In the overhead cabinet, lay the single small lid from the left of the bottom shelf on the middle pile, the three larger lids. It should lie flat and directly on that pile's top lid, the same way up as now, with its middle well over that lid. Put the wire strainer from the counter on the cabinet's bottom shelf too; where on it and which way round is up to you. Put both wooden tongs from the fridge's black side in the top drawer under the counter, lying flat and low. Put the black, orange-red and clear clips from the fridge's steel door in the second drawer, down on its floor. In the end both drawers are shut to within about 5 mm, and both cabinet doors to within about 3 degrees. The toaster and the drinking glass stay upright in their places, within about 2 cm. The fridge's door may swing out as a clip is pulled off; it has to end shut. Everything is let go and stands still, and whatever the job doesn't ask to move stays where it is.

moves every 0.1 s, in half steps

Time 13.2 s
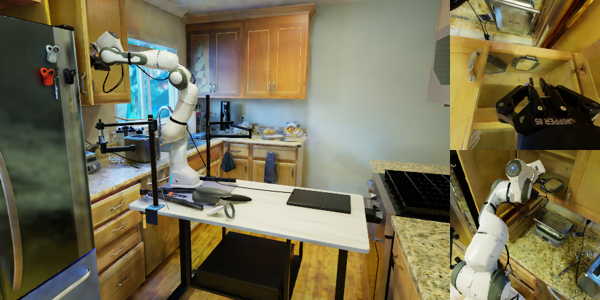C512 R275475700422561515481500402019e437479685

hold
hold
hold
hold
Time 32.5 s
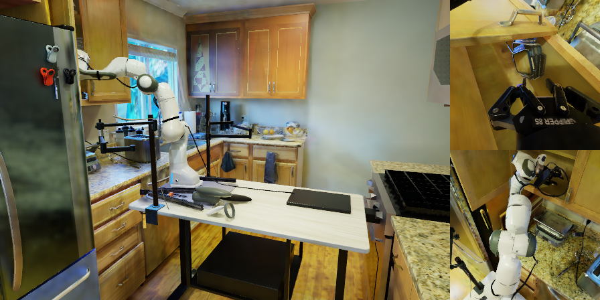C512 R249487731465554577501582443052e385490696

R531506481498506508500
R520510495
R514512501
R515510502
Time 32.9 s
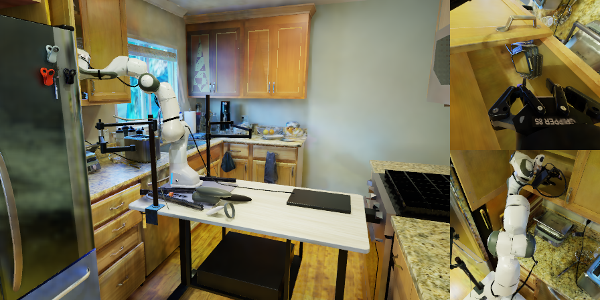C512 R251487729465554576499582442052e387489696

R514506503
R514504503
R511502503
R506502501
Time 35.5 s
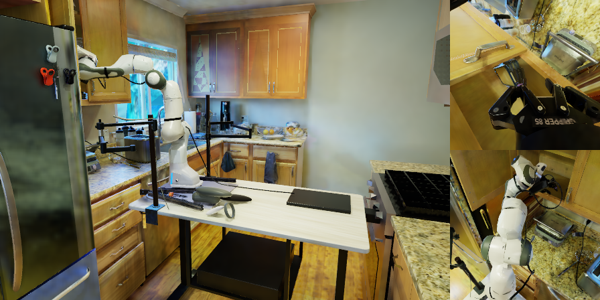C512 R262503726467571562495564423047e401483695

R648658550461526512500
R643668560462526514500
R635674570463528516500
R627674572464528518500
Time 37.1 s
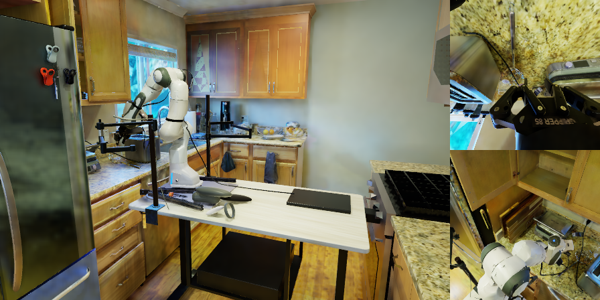C512 R313597768458586528445501416045e418479701

R589646560499516506500
R582632553501514502500
R566610539501512502500
R555590532501510502500
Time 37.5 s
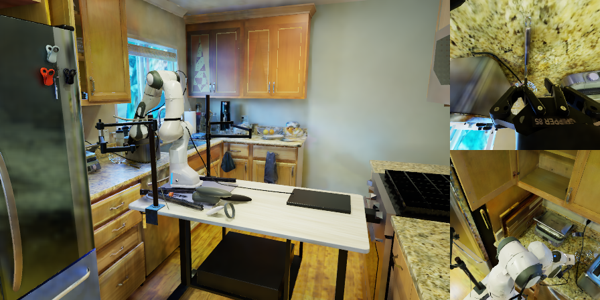C512 R324615777459585532439500421045e406482711

R543570520501508502500
R535556516
R526536505
R519520500
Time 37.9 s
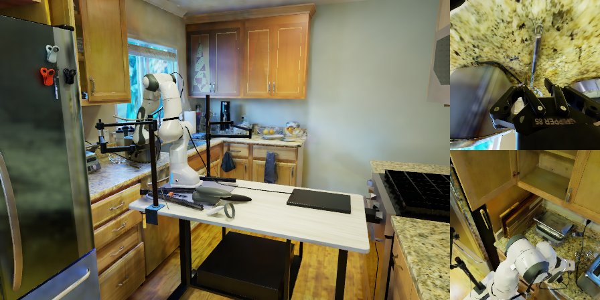C512 R328623781460585534436501423045e400486716

R511508495
R507502493
R507502493
R507502493
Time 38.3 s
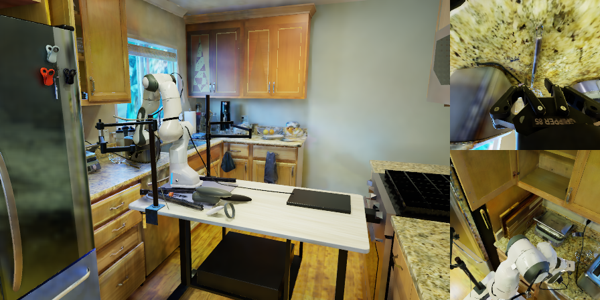C512 R329623781460585534436501423045e400486717

R509502495
R509502495
R509502495
R506500494
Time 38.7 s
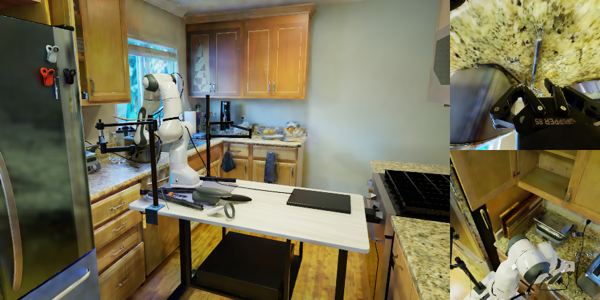C512 R329624780460585534436500423045e400486717

R504500495
hold
hold
hold
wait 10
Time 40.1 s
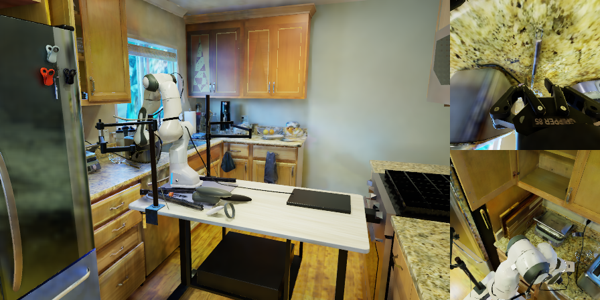C512 R330624780459585534436500423045e400486717

hold
R492518510
R483534518
R473554528500498500500
R461572540
R456578543
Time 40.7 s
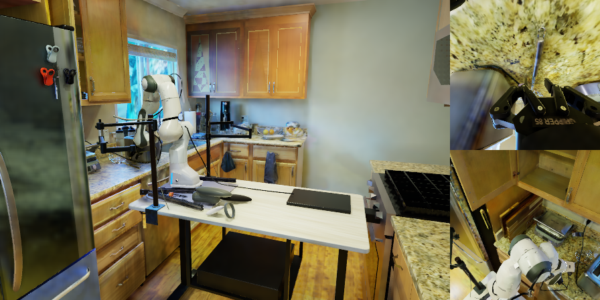C512 R329626781460585534437501422045e398488719

R455580542
R457572533
R458564528
R466548521
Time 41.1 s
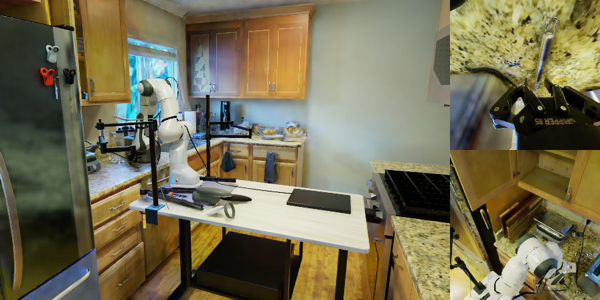C512 R325635785460585534437501422045e390494725

R473534517
R480524513
R483520510
R484518508499498503460
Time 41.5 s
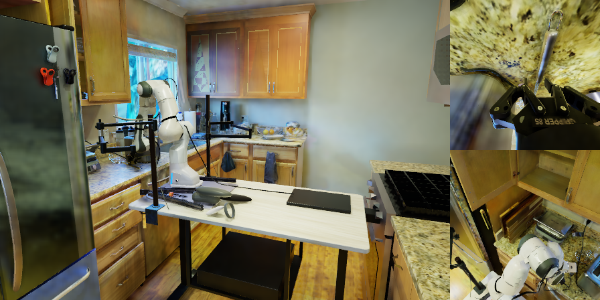C512 R324636786460585534437501422043e388496726

R484518508499498503460
R485518507499498503460
R490514506498500501467
R495510503498500501477
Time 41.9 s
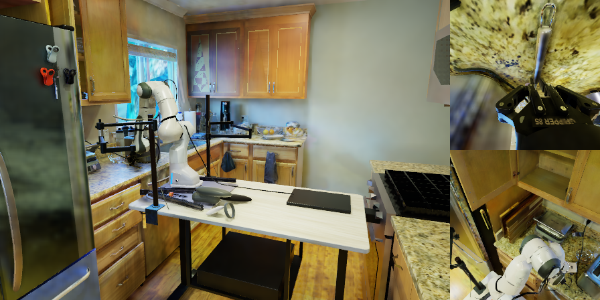C512 R322638787458585533438500422017e387497728

R500506500499500498483
R502506496499500498483
R504506495499500498483
R504506495
R504506495
R504506495
R504506495
R504506495
R504506495
R504506495
R504506495
R504506495
R504506495
R504506495
R504506495
R500504477499498498490
R494504459499494498490
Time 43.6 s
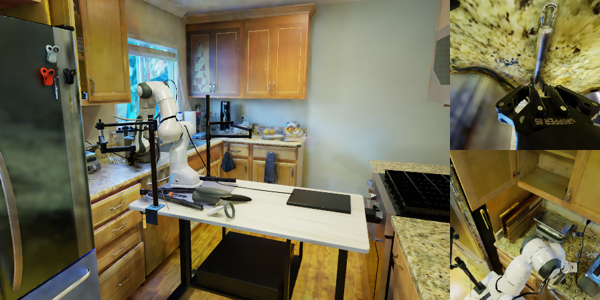C512 R322638787458584533438500422017e386498729

R484502432499490498490
R481502411499488498490
R481500397498488497490
R485500392500488496490
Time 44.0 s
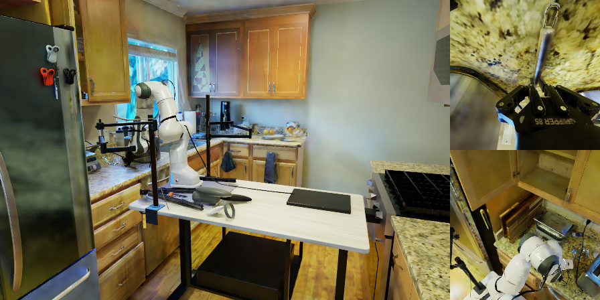C512 R316638778455584531442499418017e384498725

R501484391500488496490
R514470393501486494490
R548430414501490494490
R573392436501494494490
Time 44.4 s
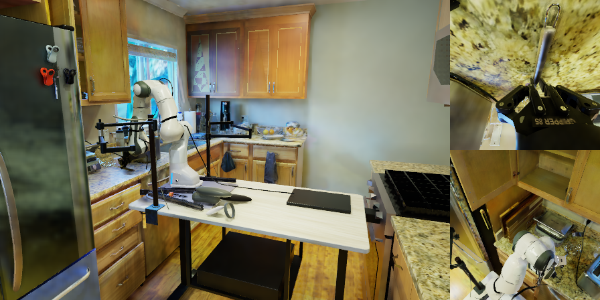C512 R315637764454585527447498415017e385494718

R586346457504496495490
R591310468504496495490
R587282465506492494490
R582270454504490495490
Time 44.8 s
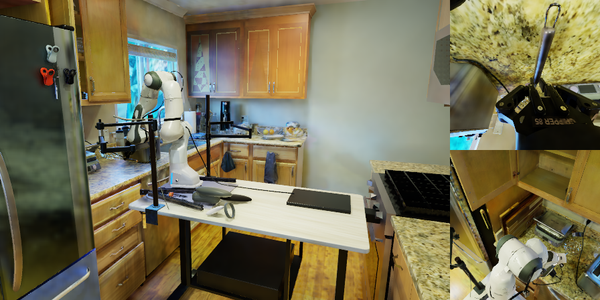C512 R322617761458587527448501414017e407482706

R578266447506484494490
R580268451509484495490
R578276447510480494490
R571286440511476495490
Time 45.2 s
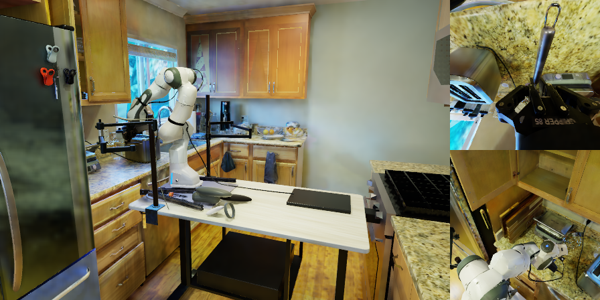C512 R328590756460588525454504411017e437479686

R558294429514468496490
R546296425514464496490
R533300416515460498490
R525304412515456498490
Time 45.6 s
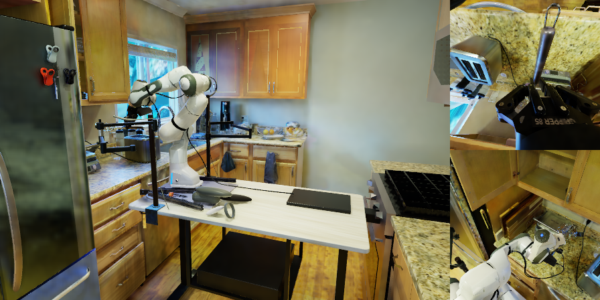C512 R334562748461589524468511406017e460489671

R520308406515452498490
R517310405514450496490
R511312404514448496490
R507314404514446496490
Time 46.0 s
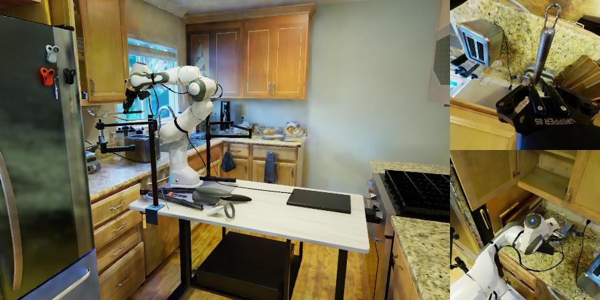C512 R336532733458588522492520402017e471495671

R491318405514446496490
R478320403515444498490
R448330408514446501490
R419340411513446502490
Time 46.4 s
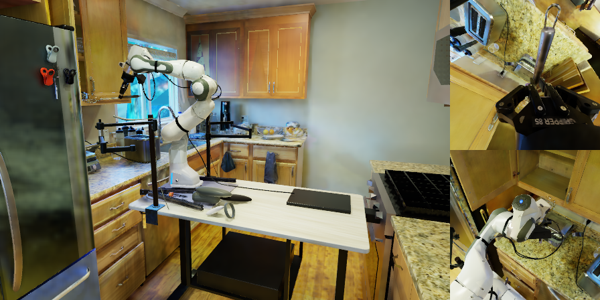C512 R333507720453586518515528405017e471493676

R380364423511452503490
R351386434509456506490
R324420451505464509490
R305442462504470514490
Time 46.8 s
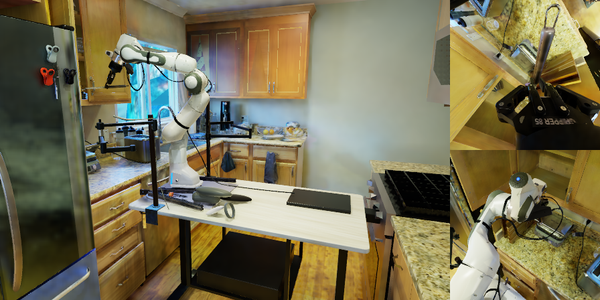C512 R317494712448584515529534410017e460486683

R297466475502476518490
R295480480498482520490
R297486484497484523490
R300488484497486523490
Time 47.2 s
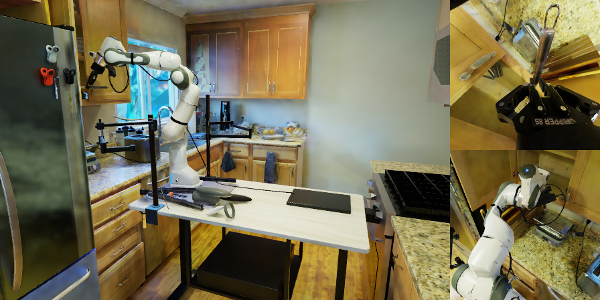C512 R284495710440579511533537413017e437479689

R301488486497486523490
R302488488497486523490
R311490494499484517490
R320492501501482513490
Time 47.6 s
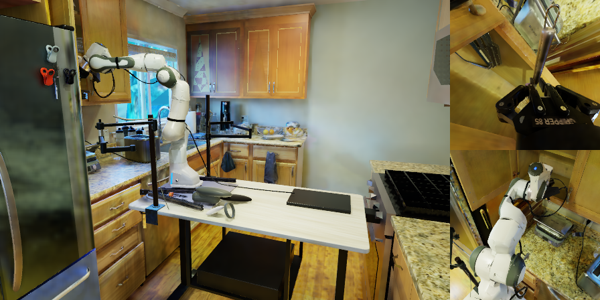C512 R257499711434575507534538414017e416479694

R334496508504478507490
R341498513506474501490
R368502511506476499490
R394508507505478497490
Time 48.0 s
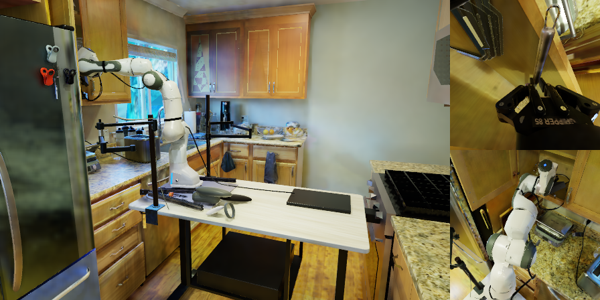C512 R237505715435576504541540418017e395485699

R425508499505484497490
R448506492505488497490
R467500488505492497490
R479500485505492497490
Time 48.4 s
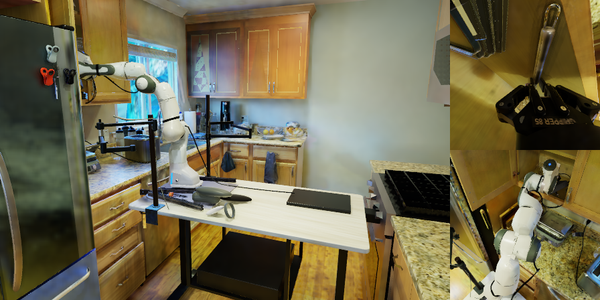C512 R228510718436577503544540420017e385490702

R488500481505494497490
R496500482502494496490
R500500481502494496521
R502500480502494496521
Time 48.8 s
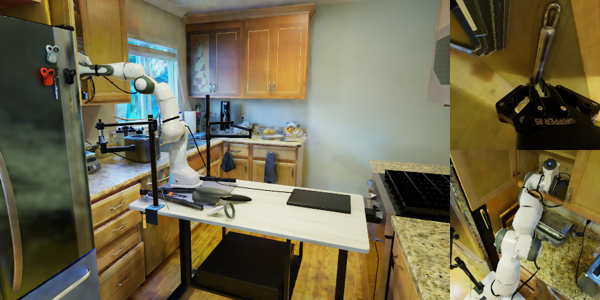C512 R227510718436577503544540420021e384491702

R502500480502494496521
R504498479502494496512
R505500481502494496500
R503502486
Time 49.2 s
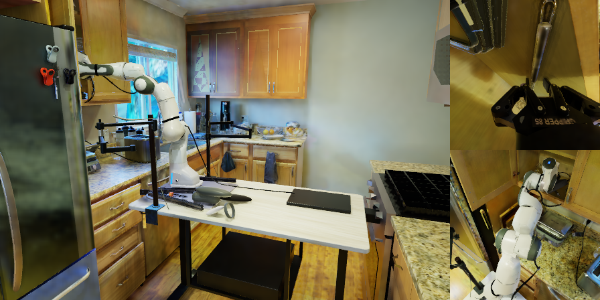C512 R227510716437578503546540421038e383491702

R503502493
hold
hold
hold
hold
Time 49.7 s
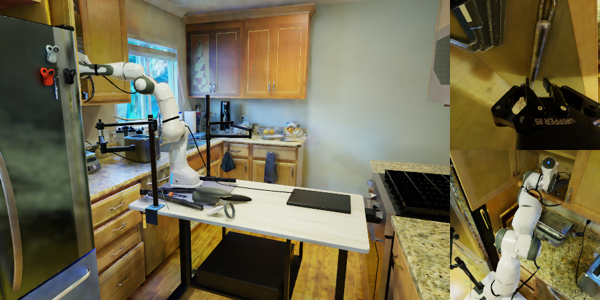C512 R227510715437578503547541421038e383491702

hold
hold
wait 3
R511484491
R522466482
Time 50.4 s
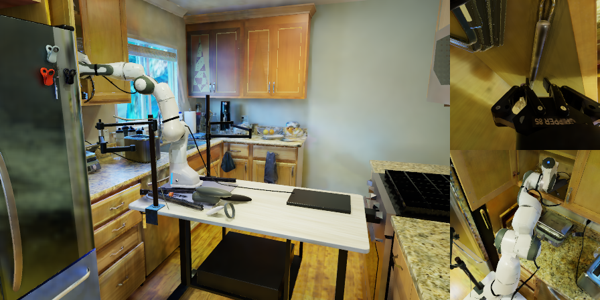C512 R227510715438578502547540422038e383491701

R543438467495506503500
R562410455492510510500
R593388445481526519500
R624382438472540527500
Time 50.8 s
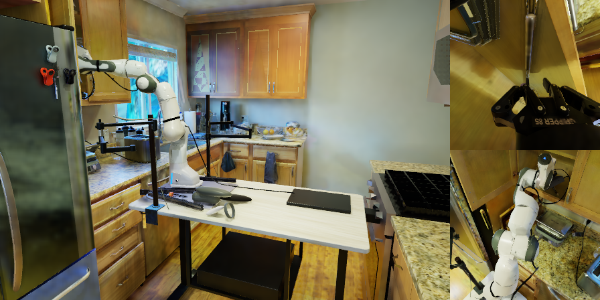C512 R232500708435576502542538418038e389488699

R643390435463552532522
R654402438461556536522
R653418444461556536519
R649430448463554535510
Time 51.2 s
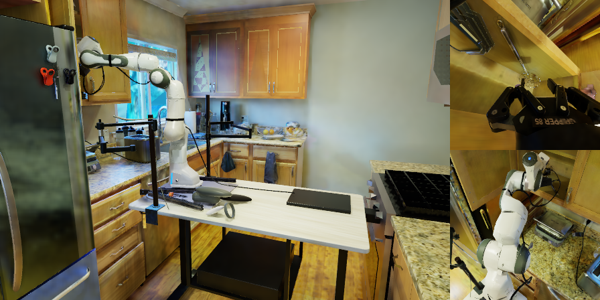C512 R248483698425566506515525404059e409480694

R630446455468546532500
R613454463473540528500
R581474479482528520500
R552486494491518515500
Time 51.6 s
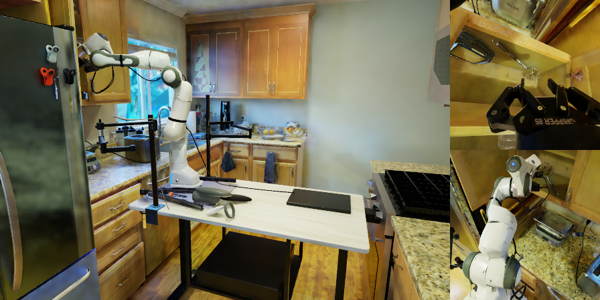C512 R261477692421560511496513401060e424478691

R530494503496510512500
R517496508497506511500
R513494506499506510500
R514490503498506508500
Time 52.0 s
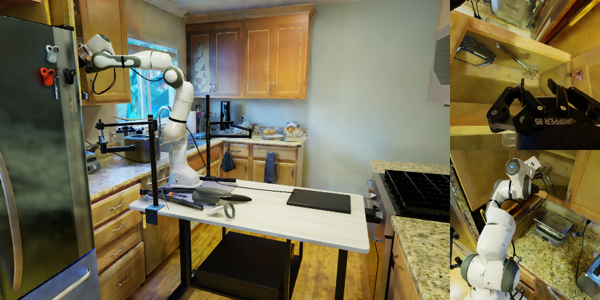C512 R262477692419558512493512401060e427478690

R516490499500504507500
R515492498
R510496501
R504498502
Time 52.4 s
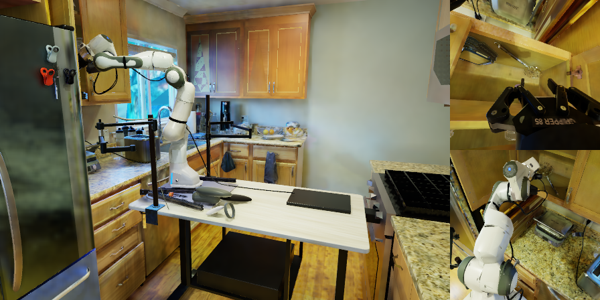C512 R265476692418556513492512401060e430478689

hold
R494500501
R493500500
R494500499
R494500499
R516484481500500504500
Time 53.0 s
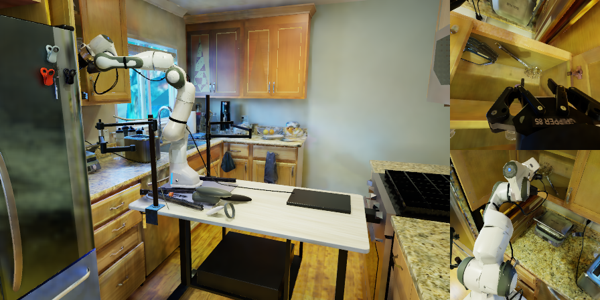C512 R265476692418556514491512401060e431478688

R538468463499500510500
R576444437499502517500
R611428418497504523500
R637420409500504526524
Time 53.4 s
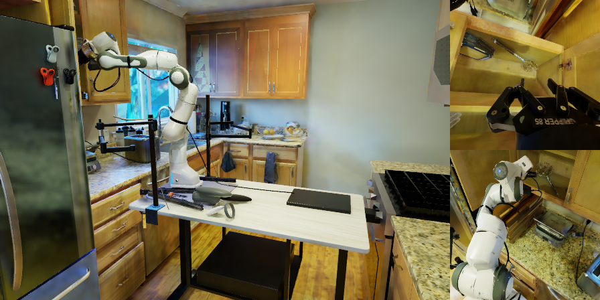C512 R272467683413548513491510401061e438479686

R649418406499506529524
R652422411499506529521
R650424415499508529512
R645424418500508531500
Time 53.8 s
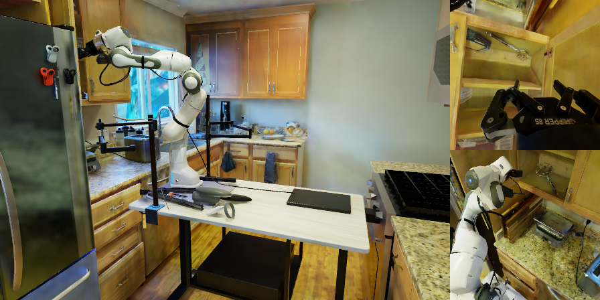C512 R290455668408537513489508401084e454484681

R639422421498510532500
R638420422498510532500
R636418423498510532500
R634416420497508530500
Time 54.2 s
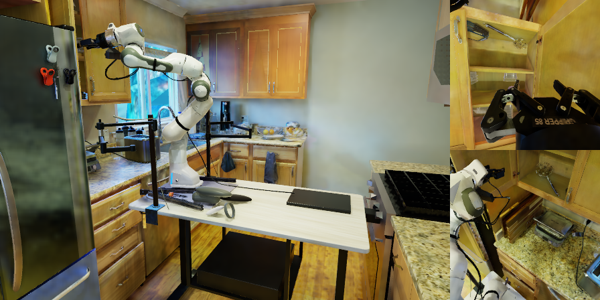C512 R312441650403519515486505401084e469493673

R633416418497508530500
R626414411497510530500
R619410403497510530500
R600408387497510530500
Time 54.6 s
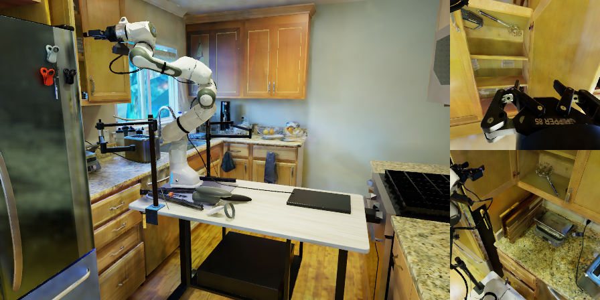C512 R330430634401504516484503401084e476501665

R583408376499510529500
R553414362499508529500
R531416352499506529500
R480430395500506523500
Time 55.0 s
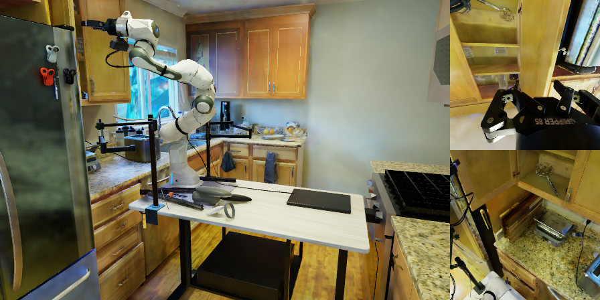C512 R337422611402489517483502402084e473506654

R439440439499506517500
R417450490497504511500
R411454515495500508500
R425458523495496503500
